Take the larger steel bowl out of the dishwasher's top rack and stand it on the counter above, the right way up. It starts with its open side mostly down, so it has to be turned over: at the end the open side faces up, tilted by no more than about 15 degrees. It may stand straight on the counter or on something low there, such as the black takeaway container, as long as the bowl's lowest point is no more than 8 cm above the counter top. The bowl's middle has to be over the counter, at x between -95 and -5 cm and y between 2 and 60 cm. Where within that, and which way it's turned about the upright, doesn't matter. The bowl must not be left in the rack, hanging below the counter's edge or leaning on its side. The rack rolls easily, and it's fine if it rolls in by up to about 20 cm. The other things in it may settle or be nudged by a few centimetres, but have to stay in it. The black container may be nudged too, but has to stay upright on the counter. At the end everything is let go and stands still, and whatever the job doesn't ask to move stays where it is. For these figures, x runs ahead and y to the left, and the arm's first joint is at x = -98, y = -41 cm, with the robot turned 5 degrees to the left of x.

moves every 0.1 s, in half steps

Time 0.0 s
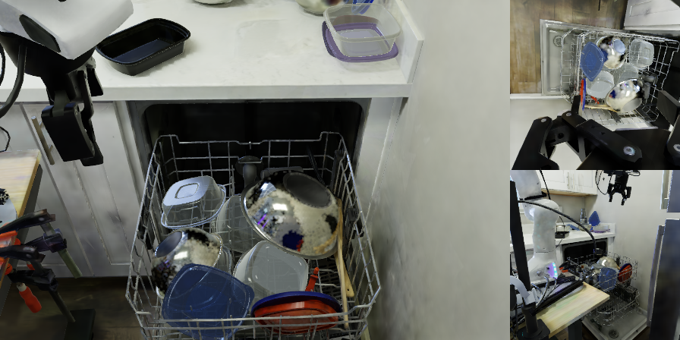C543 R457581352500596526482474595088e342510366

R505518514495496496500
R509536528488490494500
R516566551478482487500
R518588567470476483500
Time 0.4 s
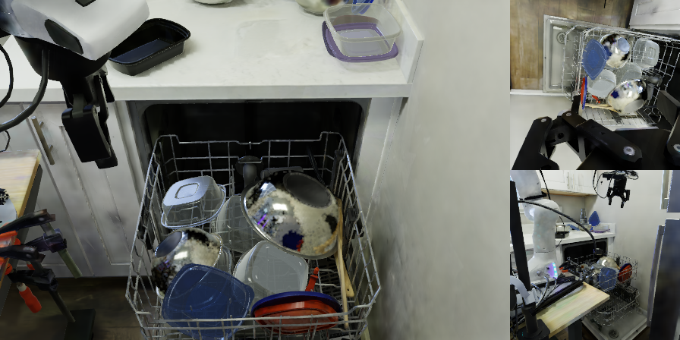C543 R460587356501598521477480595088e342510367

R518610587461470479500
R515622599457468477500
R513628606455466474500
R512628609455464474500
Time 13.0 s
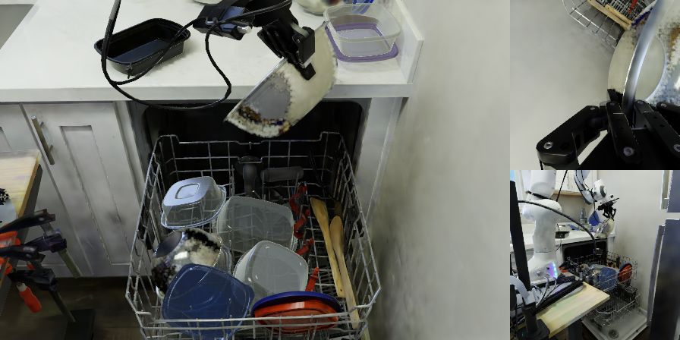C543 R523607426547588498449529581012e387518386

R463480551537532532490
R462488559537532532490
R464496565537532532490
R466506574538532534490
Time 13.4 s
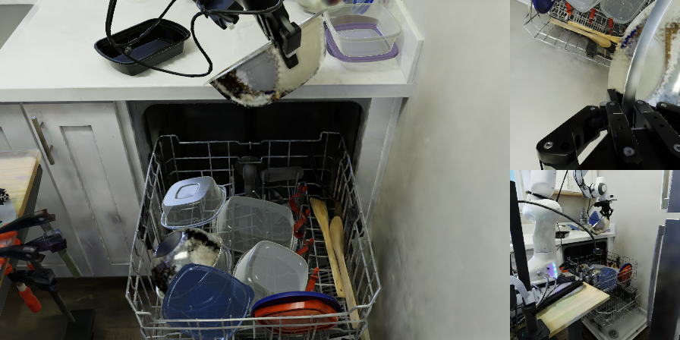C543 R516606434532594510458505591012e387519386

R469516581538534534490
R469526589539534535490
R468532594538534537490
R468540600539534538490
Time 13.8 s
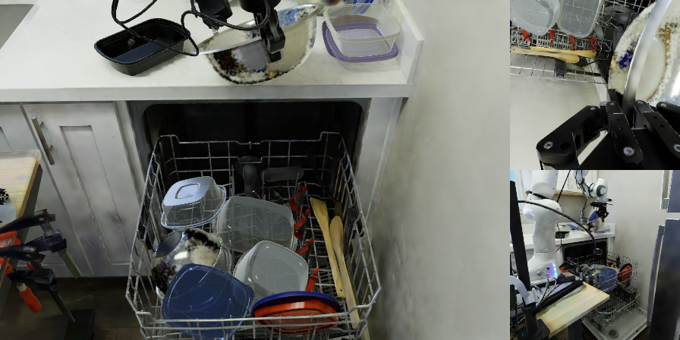C543 R509611448518595525472481594012e390521387

R467544603537534539490
R467552605539534541490
R465556607537532542490
R472558609529526535490
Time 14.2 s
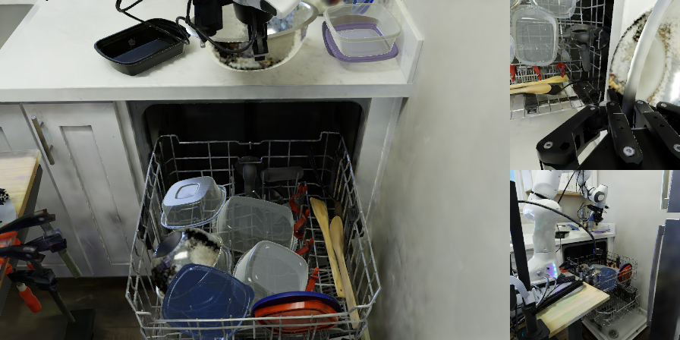C543 R502619463504591541490460591012e395524389

R479556609522522529490
R491554604513516518490
R501552600507514510490
R508548587505512504490
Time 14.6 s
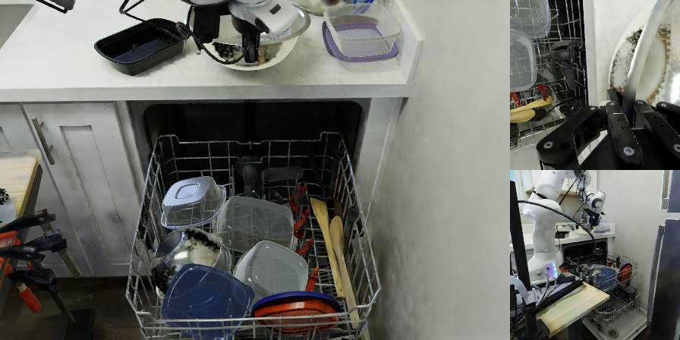C543 R498628477498588547498453588012e401530392

R512546576502510503490
R513538558501508502490e523534537
R518532544500508500490e518530534
R519522531499508498490
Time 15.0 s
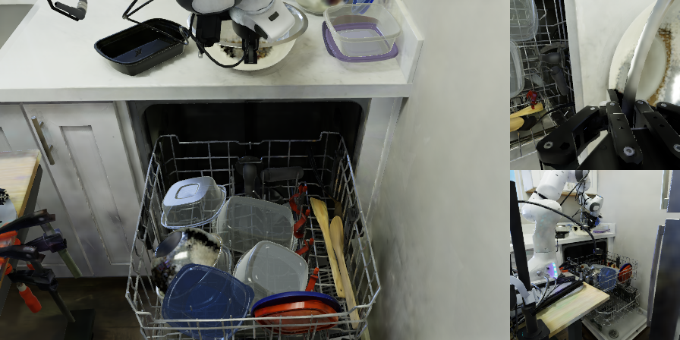C543 R498634486498587548499451587012e405534396

R516518521497508500490
R511518512498508501490
R511516504498508501490
R510514503498508501490
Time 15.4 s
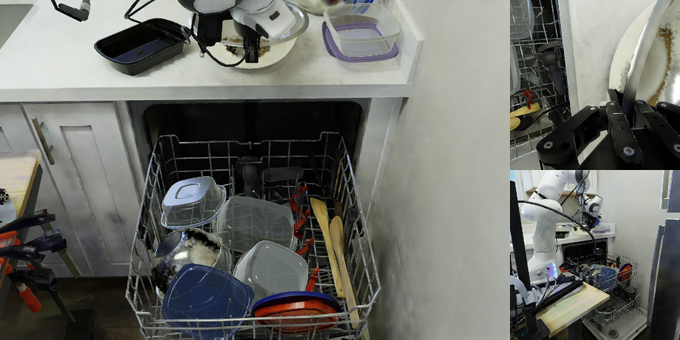C543 R499634488498587549499451587012e405535397

R508514501497508502490
R508514501496508501490
R508514501497508500490
R506512501
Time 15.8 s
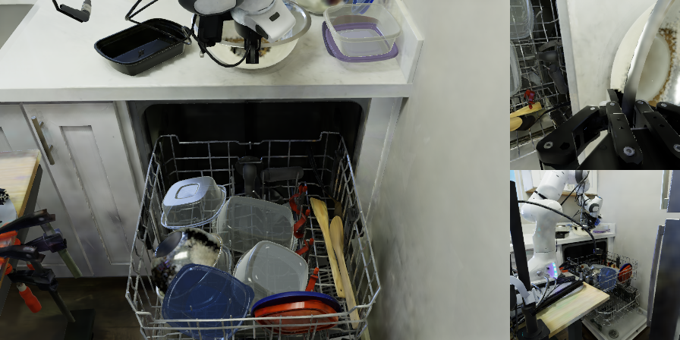C543 R500635488499588548501452588012e405535398

R503508500
R500506497
R500506497
R499504496
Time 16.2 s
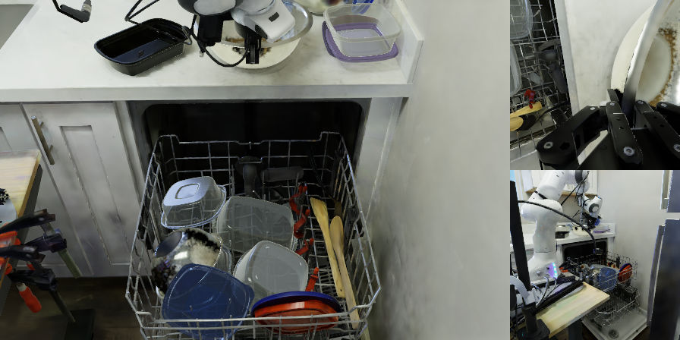C543 R500636488500588548502452588012e405536399

R499504496
R499504496498498501540
R499502496498498501540
R499500496498498501540
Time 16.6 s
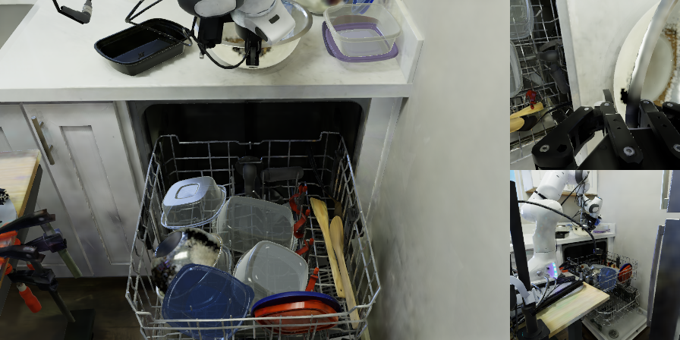C543 R500637488499588548503452588027e406536399

R499492498500498500530
R498480501500498500521
R498474501500498500511
R498464494
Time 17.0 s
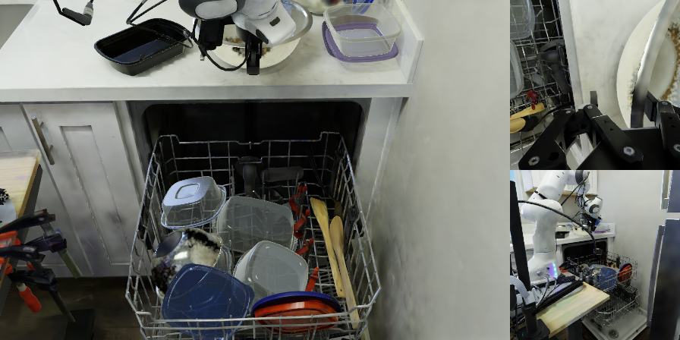C543 R500637487500588548503452588053e406536399

R498454487
R494426469
R491400454
R487374442
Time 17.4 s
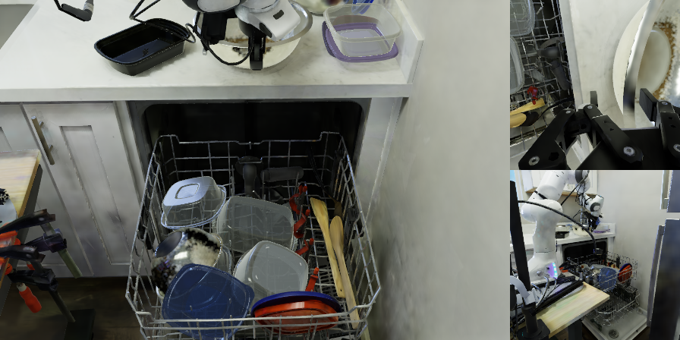C543 R502632485500588548503452588053e405535397

R482360436
R478368441
R475382451
R473412465
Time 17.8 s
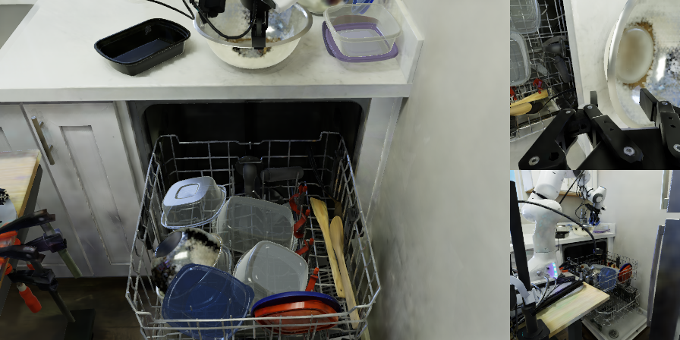C543 R503615478501588548503452588053e400529393

R473434475
R475458484
R477472490
R478478491
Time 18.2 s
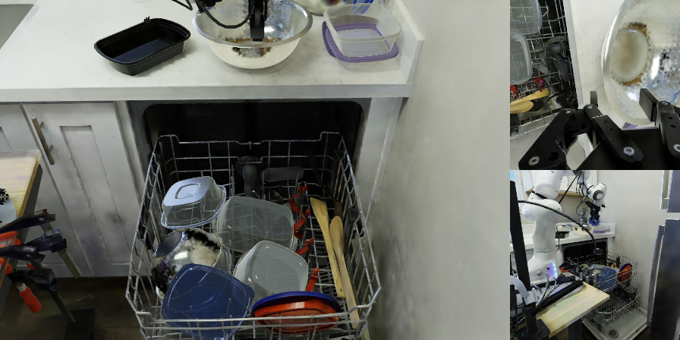C543 R503611476500588548503452588053e398527392

R480478490
R480478490
R480478490
R481480492
R485484494
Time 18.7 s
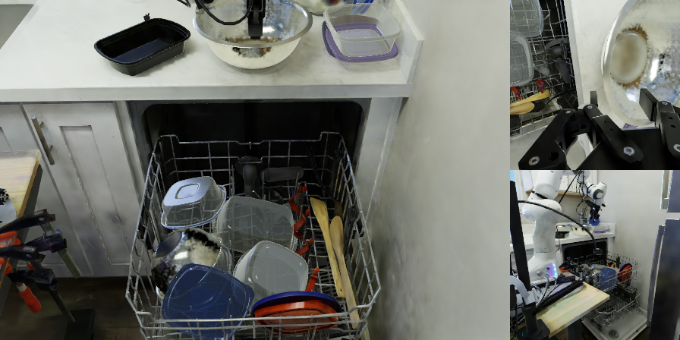C543 R501609475499588548503452588053e397526392

R488492497
R492500499
R493506500
R498506501
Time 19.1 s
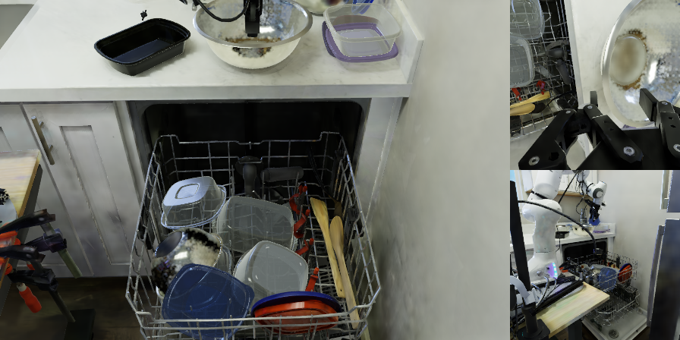C543 R500608475498588547503453588053e396525391

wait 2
R504498502
R504498502
R504498502
R504498502
R504500502
R504500502
